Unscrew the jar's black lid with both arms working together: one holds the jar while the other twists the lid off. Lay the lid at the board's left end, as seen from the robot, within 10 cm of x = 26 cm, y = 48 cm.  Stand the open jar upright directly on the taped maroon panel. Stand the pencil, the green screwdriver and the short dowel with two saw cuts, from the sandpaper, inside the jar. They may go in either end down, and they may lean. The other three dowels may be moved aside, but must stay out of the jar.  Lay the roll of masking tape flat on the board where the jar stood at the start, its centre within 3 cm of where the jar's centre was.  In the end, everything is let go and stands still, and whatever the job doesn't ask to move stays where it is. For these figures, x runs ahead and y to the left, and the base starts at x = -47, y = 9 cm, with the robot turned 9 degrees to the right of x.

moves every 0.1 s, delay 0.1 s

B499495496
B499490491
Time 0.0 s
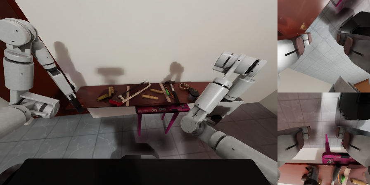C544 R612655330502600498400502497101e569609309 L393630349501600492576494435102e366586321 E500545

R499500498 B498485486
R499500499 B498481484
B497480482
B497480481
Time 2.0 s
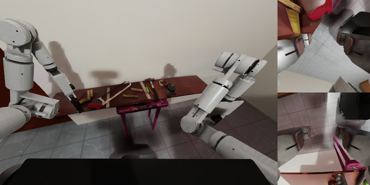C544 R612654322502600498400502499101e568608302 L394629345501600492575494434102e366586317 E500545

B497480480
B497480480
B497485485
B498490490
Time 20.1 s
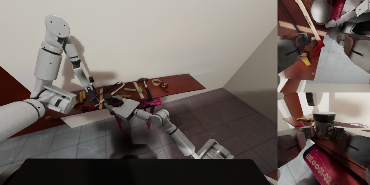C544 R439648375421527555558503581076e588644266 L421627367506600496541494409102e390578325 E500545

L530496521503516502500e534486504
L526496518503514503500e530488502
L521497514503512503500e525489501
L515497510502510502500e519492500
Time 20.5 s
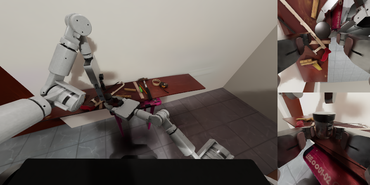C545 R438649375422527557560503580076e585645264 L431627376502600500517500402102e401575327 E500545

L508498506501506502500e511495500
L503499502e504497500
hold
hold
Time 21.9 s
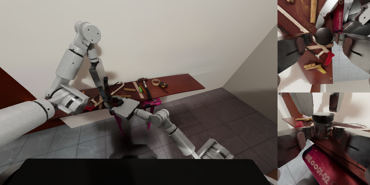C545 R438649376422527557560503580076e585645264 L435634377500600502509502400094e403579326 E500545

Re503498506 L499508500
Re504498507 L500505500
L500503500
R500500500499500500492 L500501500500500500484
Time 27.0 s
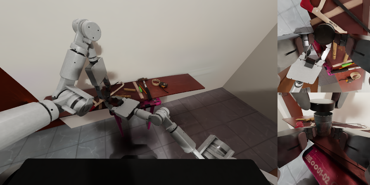C545 R439648375422528556559503581064e590644269 L436630377501600501513499599069e412580325 E500545

Re503498505 L499498500
L500498500
L500497500e491494503
L500498500e489494503
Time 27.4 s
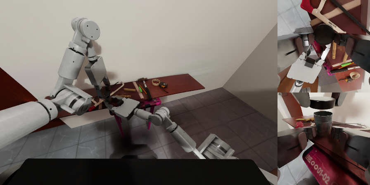C545 R439648375422528556559503581064e590644270 L436629377501600501514499599069e410579325 E500545

L498499501
hold
hold
hold
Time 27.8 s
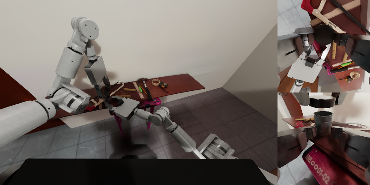C545 R438648375422528556559503581064e590643270 L436629377500600501514499599069e408577326 E500545

hold
hold
hold
hold
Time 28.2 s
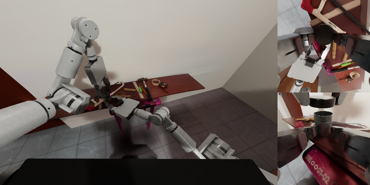C545 R438648375422528556559503581064e590643270 L436629377500600501513499599069e408577326 E500545

hold
hold
hold
hold
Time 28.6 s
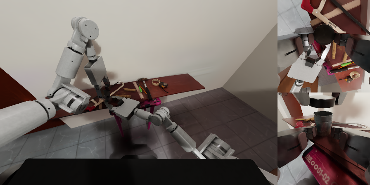C545 R439648375422528556559503581063e590643270 L436629377500600501513499599069e408577326 E500545

hold
hold
hold
hold
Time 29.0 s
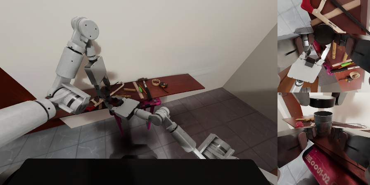C545 R439648375422528556559503581064e590643270 L436629377500600501513499599069e408577326 E500545

hold
hold
hold
hold
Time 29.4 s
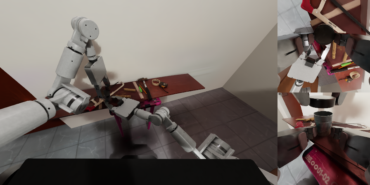C545 R439648375422528556559503581064e590643270 L436629377500600501513499599069e408577326 E500545

hold
hold
hold
hold
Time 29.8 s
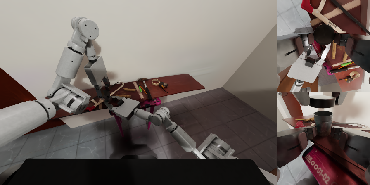C545 R439648375422528556559503581064e590643270 L436629377500600501513499599069e408577326 E500545

hold
hold
hold
hold
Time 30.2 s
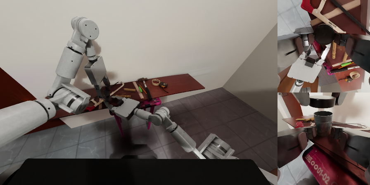C545 R438648375422528556559503581064e590643270 L436629377500600501513499599069e408577326 E500545

hold
hold
hold
hold
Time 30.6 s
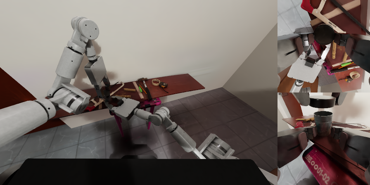C545 R438648375422528556559503581064e590643270 L436629377500600501513499599069e408577326 E500545

hold
hold
hold
hold
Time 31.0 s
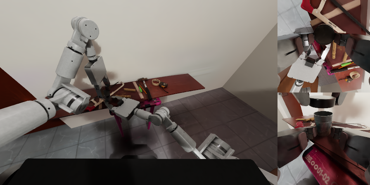C545 R438648375422528556559503581064e590643270 L436629377500600501513499599069e408577326 E500545

hold
hold
hold
hold
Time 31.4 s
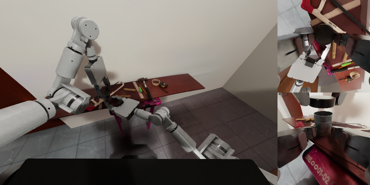C545 R438648375422528556559503581064e590643270 L436629377500600501513499599069e408577326 E500545

hold
hold
hold
hold
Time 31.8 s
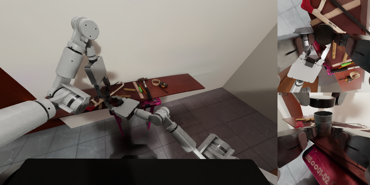C545 R439648375422528556559503581064e590643270 L436629377500600501513499599069e408577326 E500545

hold
hold
hold
hold
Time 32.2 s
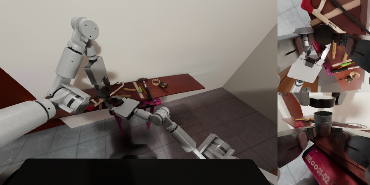C545 R439648375422528556559503581064e590643270 L436629377500600501513499599069e408577326 E500545

hold
hold
hold
hold
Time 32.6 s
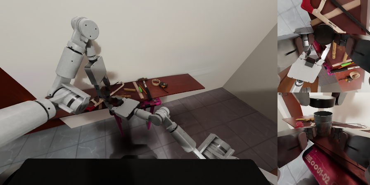C545 R439648375422528556559503581064e590643270 L436629377500600501513499599069e408577326 E500545

hold
hold
L493502502e496499500
L473508508499499500500e483501501
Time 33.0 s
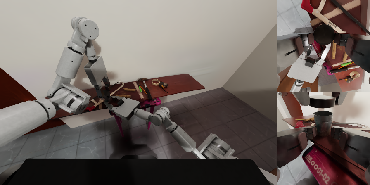C545 R439648375422528556559503581064e590643270 L435629377500600501513499599069e406578326 E500545

L445515515498498500500e466502501
L419520518497496500500e451503499
L397523516497495500500e440502495
L379523510498494500500e432502490
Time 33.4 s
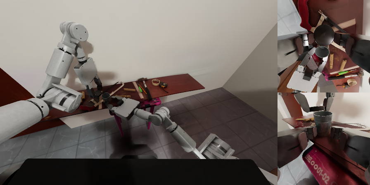C545 R439648375422528556559503581064e590643270 L410635384501600499511501599069e391579325 E500545

L369520501499493500500e428500484
L366516492499493500500e429496478
L368512482500494500500e434493474
L379506475501495500500e442494472
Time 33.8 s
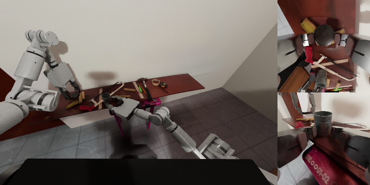C545 R438648375422528556559503581063e590643271 L356643384501600497504503600069e363578318 E500545

L398502472502495501500e452493473
L424500475502496501500e464495477
L454500483e479496486
L482500492e492497495
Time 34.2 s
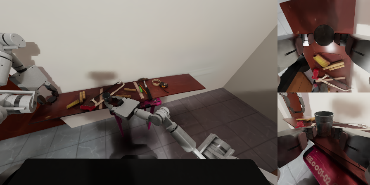C545 R437649376422528557559503580064e588644269 L316644375500600500499500600069e344576310 E500545

L497499498
hold
hold
hold
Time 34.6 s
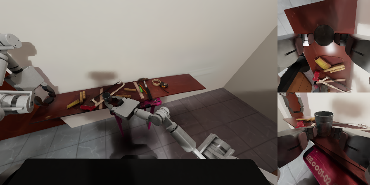C545 R437649376422528557560503580063e588644269 L314645374499600499499500600069e342576309 E500545

hold
hold
hold
hold
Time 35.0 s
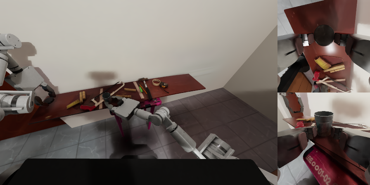C545 R437649376422528557560503580063e588644269 L314645374499600500499500600069e342576309 E500545

hold
L500506500
L500512500
L500515500
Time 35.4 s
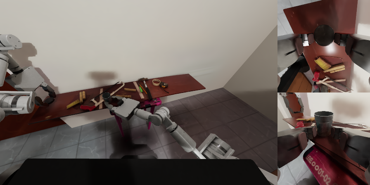C545 R437649376422528557560503580064e588644269 L314646374499600499499501600069e342577309 E500545

L500510500
L500509499
L500512500
L500514500
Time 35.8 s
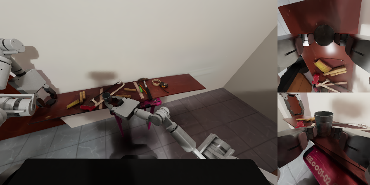C545 R437649376422528557560503580064e588644269 L314651374500600500499500600069e342580308 E500545

L500509500
L500505499
L500504500
R500500500500500500534 L500503500500500500526
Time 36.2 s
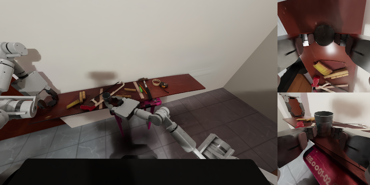C545 R437649376422528557560503580064e588644269 L314654374500600499499501600069e342582307 E500545

R500500500500500500535 L500501500500500500526
R500500500500500500512 L500500500500500500509
hold
hold
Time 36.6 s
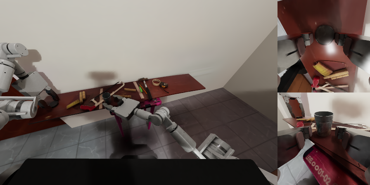C545 R437649376422527557560503580097e588644269 L314655374500600499499501600092e342583307 E500545

hold
hold
hold
hold
